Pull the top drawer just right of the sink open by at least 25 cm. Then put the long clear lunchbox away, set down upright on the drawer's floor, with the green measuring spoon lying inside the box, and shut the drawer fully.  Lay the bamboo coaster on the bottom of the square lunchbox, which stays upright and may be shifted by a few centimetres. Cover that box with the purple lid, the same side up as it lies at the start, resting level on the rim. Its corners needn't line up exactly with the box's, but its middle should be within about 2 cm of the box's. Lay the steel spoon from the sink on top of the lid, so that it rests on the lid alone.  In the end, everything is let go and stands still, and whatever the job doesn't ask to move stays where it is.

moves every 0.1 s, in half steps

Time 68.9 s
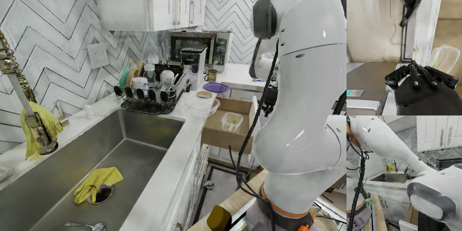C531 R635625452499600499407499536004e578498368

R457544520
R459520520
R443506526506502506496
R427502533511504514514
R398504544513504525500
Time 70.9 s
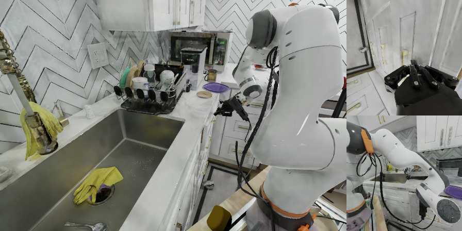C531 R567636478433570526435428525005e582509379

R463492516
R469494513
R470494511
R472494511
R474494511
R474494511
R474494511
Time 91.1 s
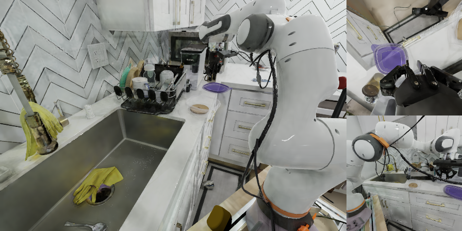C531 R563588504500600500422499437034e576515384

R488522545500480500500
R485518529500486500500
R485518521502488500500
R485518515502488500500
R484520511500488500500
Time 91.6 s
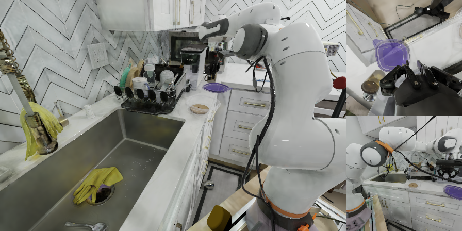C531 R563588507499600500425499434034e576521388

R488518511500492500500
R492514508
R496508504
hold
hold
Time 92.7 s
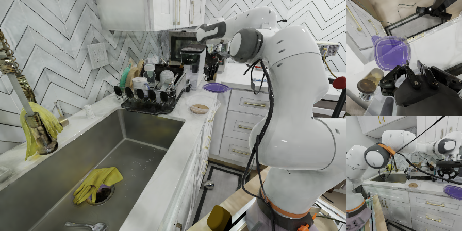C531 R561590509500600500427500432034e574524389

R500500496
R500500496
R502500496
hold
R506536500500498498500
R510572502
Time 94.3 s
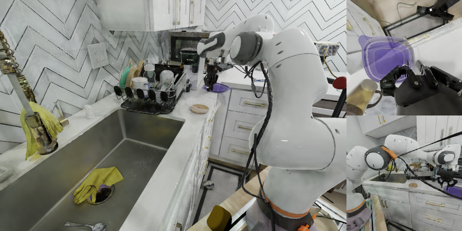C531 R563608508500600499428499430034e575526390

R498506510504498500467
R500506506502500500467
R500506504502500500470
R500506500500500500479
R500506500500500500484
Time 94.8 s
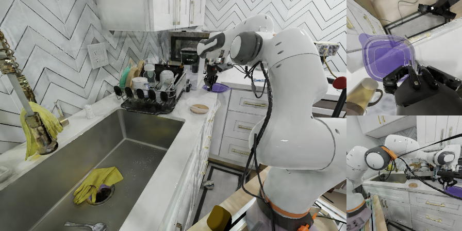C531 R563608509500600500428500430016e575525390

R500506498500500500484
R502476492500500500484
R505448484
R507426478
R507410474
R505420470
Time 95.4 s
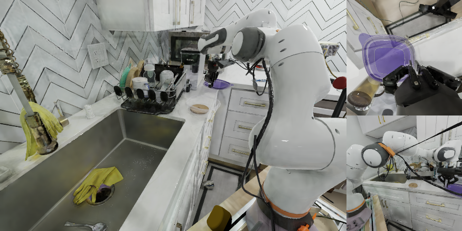C531 R564600509500600502428502430016e576522388

R501438468
R499464472494500500490
R497480476494500502490
R495490480494500502490
R495490482494500502490
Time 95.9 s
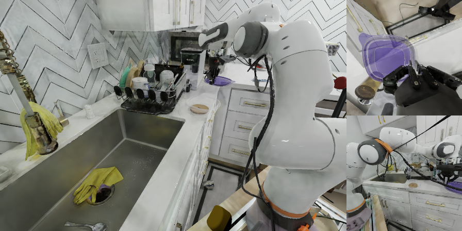C531 R565596507501600502428502430016e576519386

R495488484
R495486486
R495486488
R496488492
R498492496
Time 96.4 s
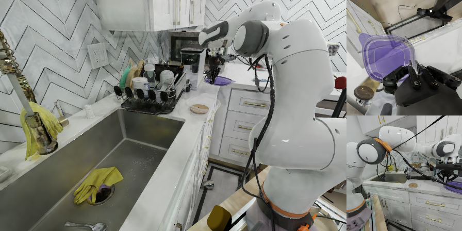C531 R564594506500600500428500430016e576518386

hold
hold
R498504502
R498504502
R498504502
R500504502
R500504502
R500504502
R500504502
R500504504
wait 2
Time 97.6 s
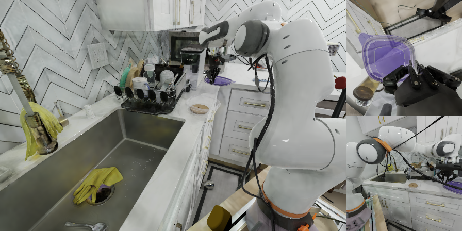C531 R564594505500600499428499430016e576518386

hold
R500498504
R500498504
R482492461502498500490
R480490453
R462484404500494500490
R452476360500492498490
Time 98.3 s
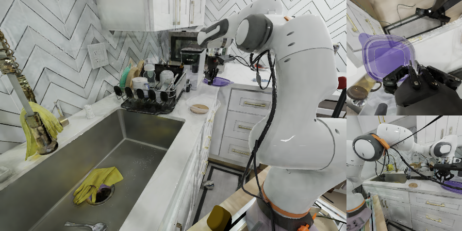C531 R560594500499600500430499428016e575512381

R444470324500492498490
R445468300502492496490
R449472284500492496490
R454486282500494496490
R457496290502494496490
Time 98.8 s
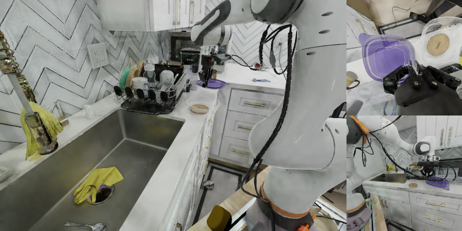C531 R546588471498600498436497423016e573492359

R458500312504496496490
R457498330506498496490
R455500348506498498490
R456500360506500498490
R454502368506502498490
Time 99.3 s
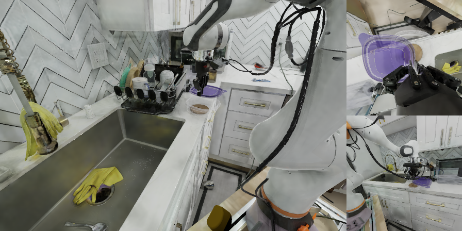C531 R535589443499600497441497419016e569483337

R452502372508502498490
R461506394508502500490
R470508415508504500490
R488514448508506500490
R499518474508506500490
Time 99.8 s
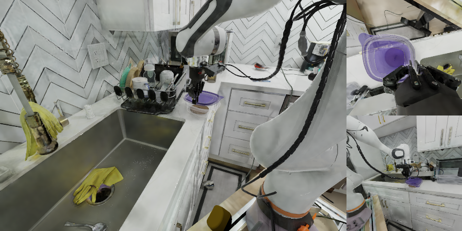C531 R528591426500600498443498418016e568481324

R504522490506506500490
R502522496506506502490
R500518498504506502490
R498514500504506502490
R496508502504506502490
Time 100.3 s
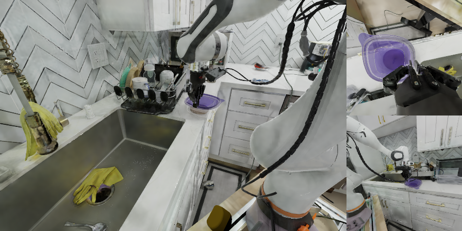C531 R528595425500600498442499418016e568481324

R496504504504506502490
R494500504504506502490
R494500504504506502490
R494502504504506502515
R496504502504504500515
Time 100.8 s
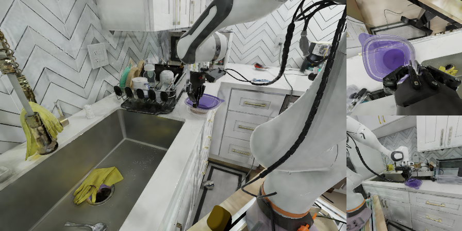C531 R528595426500600499441499419016e568481324

R498502500502502500515
R500502498500502500507
R502474500
R502448502
R502438502
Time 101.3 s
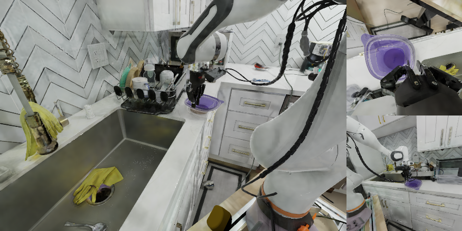C531 R528594426500600501440500420030e568481323

R504436500
R504452496
R504470494
R502482492
R502486492
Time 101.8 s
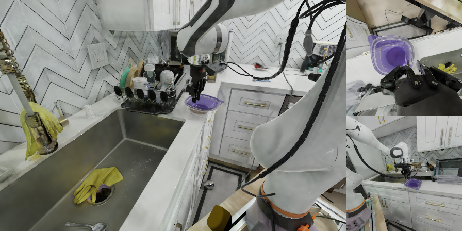C531 R528588426500600501440501420030e568481320

R502488496
R502490498
R500494500
hold
hold
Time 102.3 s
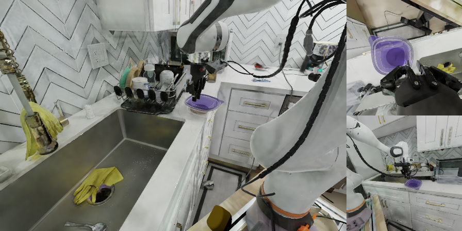C531 R528586426500600500440500420030e569481320

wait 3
R462512460502492502500
R424522419502488504500
R393532383504484504500
R382538365506482502500
R384540361510484502500
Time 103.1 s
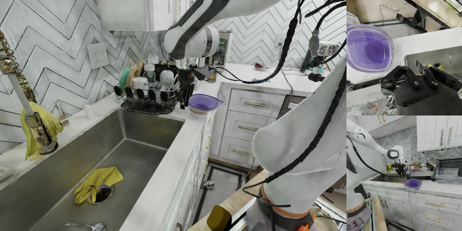C531 R511590410497600497449496414030e568481315

R388542365510486504500
R392548371510488504500
R395552376510490504500
R395562382510490506500
R395570384508490506500
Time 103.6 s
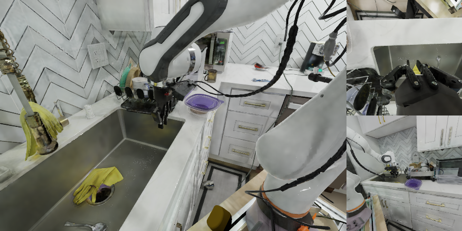C531 R488598384494600500460497408030e568481309

R393582387508488506500
R391592389506488506500
R387602391504488506500
R387610395504488506500
R385614395502486506500
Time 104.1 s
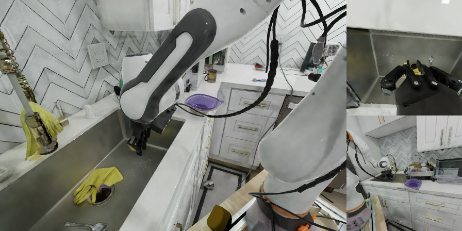C531 R469613362492600503470501405030e561482316

R377616391500486508500
R369614386496484510500
R361612382495486512500
R359614378492486510500
R361616380492486510500
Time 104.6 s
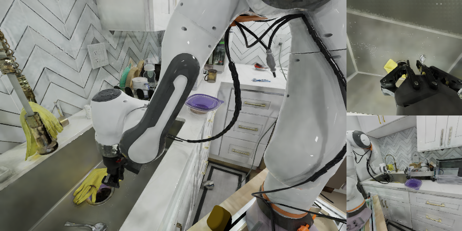C531 R449632341489599505482503402030e544490337

R371610389494488508500
R380602399496488508500
R405578424498492508500
R424558445498496508500
R449534470498498508500
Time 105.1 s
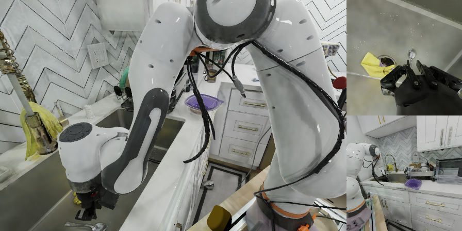C531 R434646325487599502489501401030e525503342

R467518487498500506500
R478508495498502506500
R486506495500502506500
R488504493
R490506490
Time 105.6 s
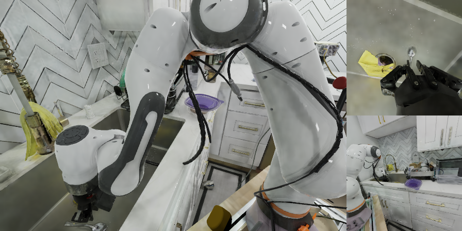C531 R431647325486599503489501401030e523505342

R492506490
R494504492
R496502496
hold
hold
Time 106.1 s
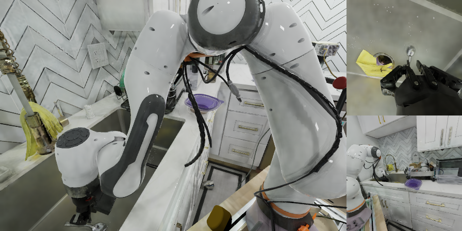C531 R430648324484599502488500401030e522507343

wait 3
R476524503500500496500
R450550506498500492500
R442572505498500490500
R444588504497500488500
R462586502498498490500
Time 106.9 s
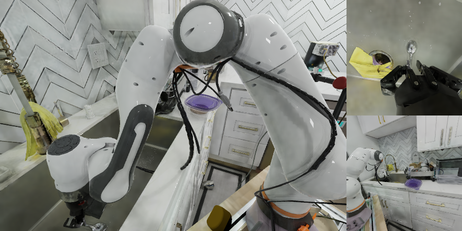C531 R424655325486599502486500401030e516513344

R476578501500496492500
R486558503500496494500
R490542504502496496500
R492526504
R494516504
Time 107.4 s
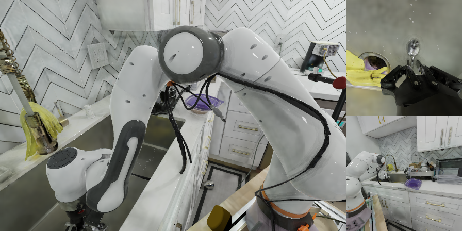C531 R421667325489599501486500401030e510523344

R496508502
R498504502
hold
hold
hold
hold
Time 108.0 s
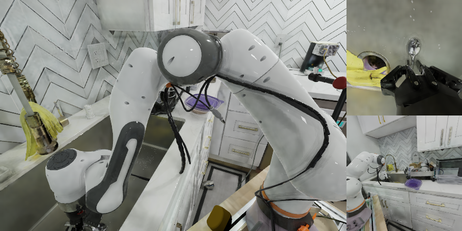C531 R420667325489599501486500401030e509524344

R502496502500496498470
R502494502500498498470
R502494502500498498473
R504494502500500498483
R518458503500500498492
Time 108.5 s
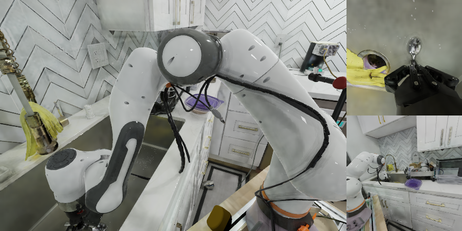C531 R420667325489599502488500401006e509524344

R532422505500500498494
R554386508500500498494
R579362511498500496494
R585376510
R584400508
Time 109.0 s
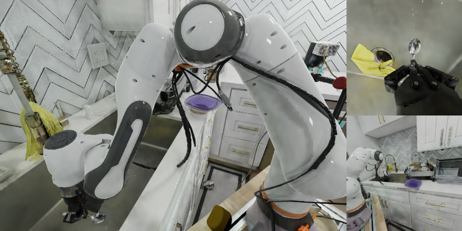C531 R423651327487599502488500401006e518513345

R570438503500502494494
R556466496498502494494
R542482492498502494494
R534488493496502496494
R528488493496502496494
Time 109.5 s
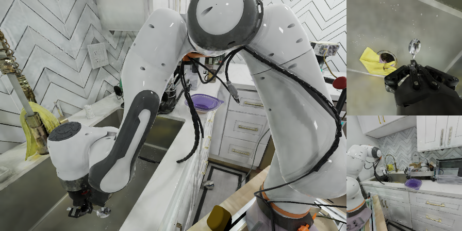C531 R428646328488599503488501401006e523507343

R526486495
R520486495
R514488499
R508492500
R504498500
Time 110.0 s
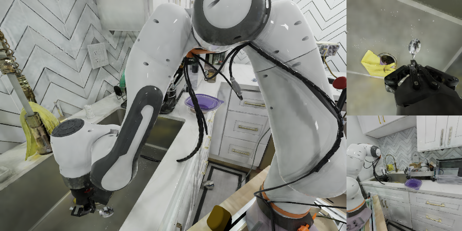C531 R431644327489599501488500401006e525504343

hold
R498504498
R496502500
R496502500
R496502500
R496502500
R496502500
R496502500
R496502500
R527466525500498500494
R558430552500496500494
R591396578500494500494
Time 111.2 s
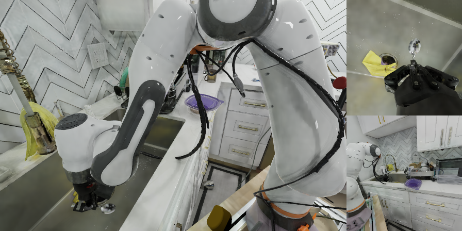C531 R433640330490599499489497401006e529501343

R614374593504492500494
R630366596508490500494
R636368594510490500494
R638372592512490499494
R638374594514492499494
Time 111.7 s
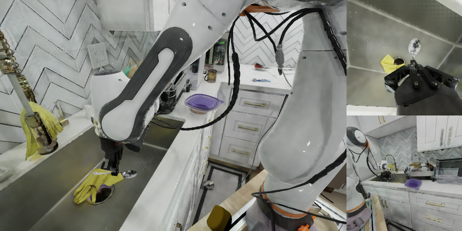C531 R450620345489599494494493400006e551486333

R636378598516492499494
R631382602516492501494
R629392609514492501494
R627404611512492503494
R625420611508490504494
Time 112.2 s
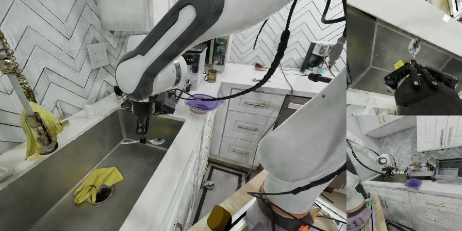C531 R475599367491600498500498400006e568482305

R625434611506490504494
R625448613504490502494
R625458619504490502494
R628466627504490500494
R632468630504490498494
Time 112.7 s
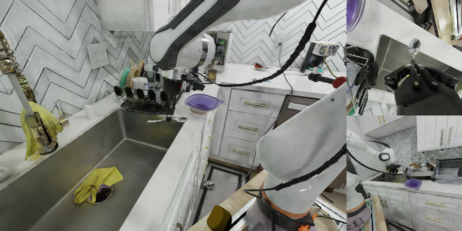C531 R498590389488599498505498400006e574482301

R632468632504490496494
R628466635504490496494
R622466639504490496494
R620468643502490496494
R608480645502490496494
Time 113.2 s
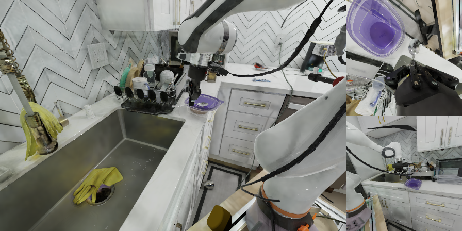C531 R522584411487599499511500401006e575481307

R598492646500490494494
R582506647500492494494
R570518647500492492494
R558532632500494492494
R547542616500494492494
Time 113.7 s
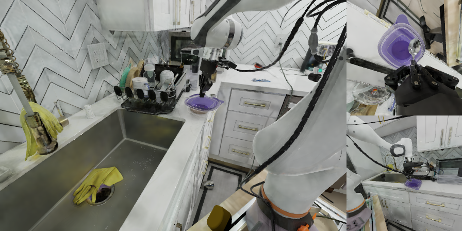C531 R536585433486599498515500401006e573481323

R532548585500496492494
R521550559502498494494
R514540541504498494494
R513528531506500494494
R513514529506500494494
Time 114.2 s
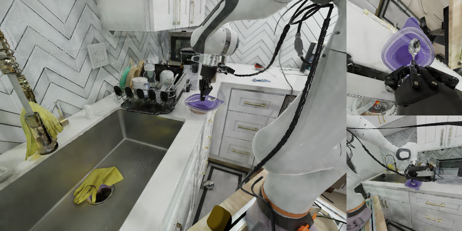C531 R538593438487599495516497401006e572482333

R513506527508500494495
R513502525508500494494
R513502525508500494494
R513504525508500494518
R513506525506500494518
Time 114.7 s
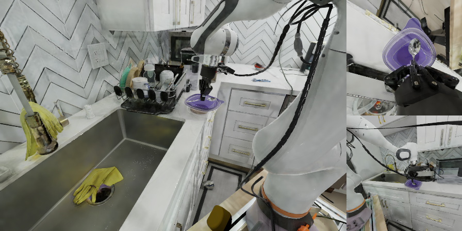C531 R538593439488599496517499401011e571482334

R511506520504500496517
R507506514502502496508
R505504512
R504502510
R502502508
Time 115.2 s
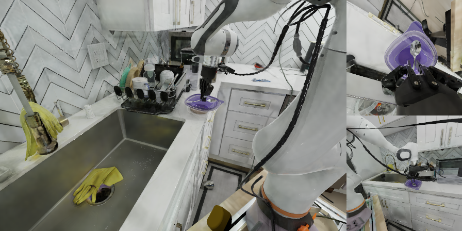C531 R539594441489599497517499402024e571482334

R500502506
hold
hold
hold
hold
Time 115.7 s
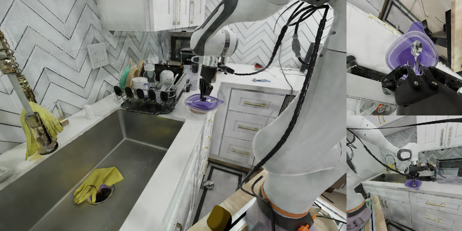C531 R539594442490599498516499401024e571482335

hold
R502468498
R502436498
R517408481500500500513
R534392458498498500513
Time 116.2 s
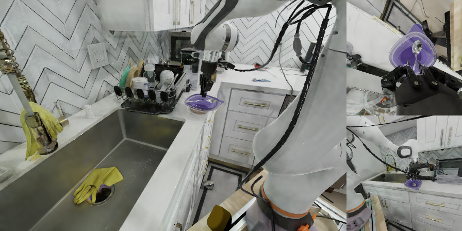C531 R539589443490599499516500401026e572482334

R555394436498498500528
R569402419498498500519
R561426423498498502523
R551450430498496502516
R532478445498494502507
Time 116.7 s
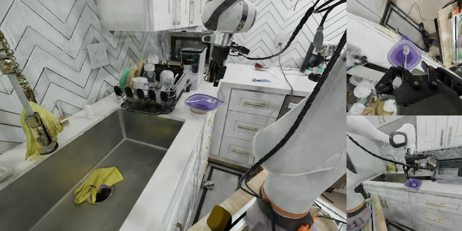C531 R549571435490599499513501401060e576480320

R520496457498492500500
R511504468498492500500
R509506474498492500500
R507504476498492500500
R507502478498492500500
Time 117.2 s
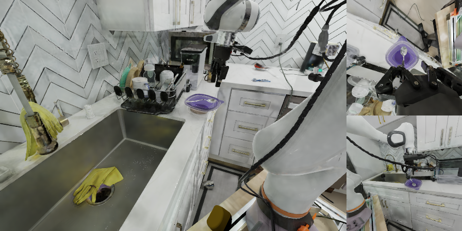C531 R550571433490599499514500401060e577480317

R507500480498494500500
R505498484
R502498490
R498498494
R496500498
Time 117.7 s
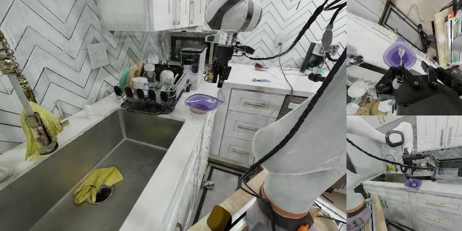C531 R551571431490599498517500401060e577480315

R496500502
R496500504
R498500504
R498500504
R498500504
R496500504
R496500504
R496500504
R496500504
R496500504
R496500504
R496500504
R496498504
hold
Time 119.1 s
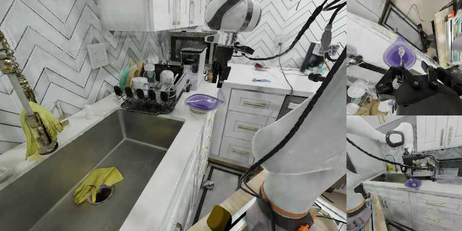C531 R551571431490599498517500401060e576480316

hold
hold
hold
hold
